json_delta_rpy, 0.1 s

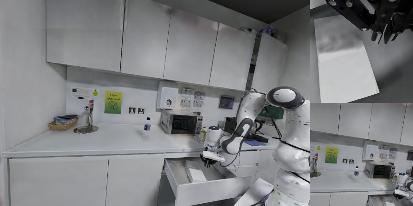R 381 106 -79, 7 -11 -99, -76 -65 2, 12. Camera -28 909 466, 86 -50 -10, -49 -86 11

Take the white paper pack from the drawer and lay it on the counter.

{"arm": {"position": {"x": 9.7, "y": 9.4, "z": 1.1}, "rotation": {"roll": -3.3, "pitch": 1.2, "yaw": 1.9}, "grip": 0.61}}
